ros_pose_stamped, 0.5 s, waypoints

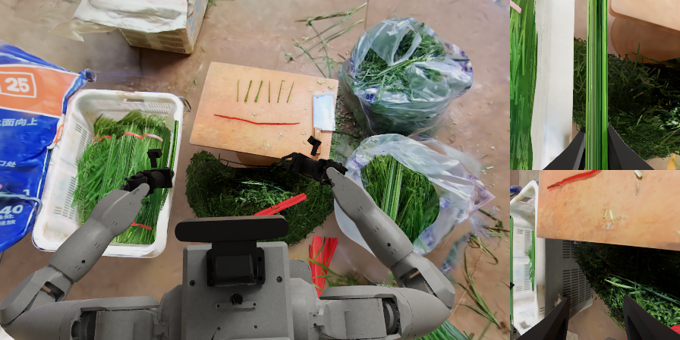R 504 -171 114, 48 60 -64, -8 -70 -71, 44. L 493 262 69, 47 -29 -83, -10 -96 27, 17. Camera 40 -33 1367, 33 -1 -94, -5 -100 0
right_pose: {position: {x: 0.5042, y: -0.1708, z: 0.1141}, orientation: {x: -0.896, y: 0.131, z: -0.215, w: 0.366}}
right_gripper: {position: 0.0437}
left_pose: {position: {x: 0.4929, y: 0.2615, z: 0.0694}, orientation: {x: 0.957, y: -0.017, z: 0.250, w: 0.147}}
left_gripper: {position: 0.0166}

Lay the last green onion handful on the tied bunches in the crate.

right_pose: {position: {x: 0.5048, y: -0.1712, z: 0.1152}, orientation: {x: -0.897, y: 0.129, z: -0.214, w: 0.365}}
right_gripper: {position: 0.0445}
left_pose: {position: {x: 0.5045, y: 0.3392, z: 0.0507}, orientation: {x: 0.963, y: -0.037, z: 0.254, w: 0.078}}
left_gripper: {position: 0.0118}
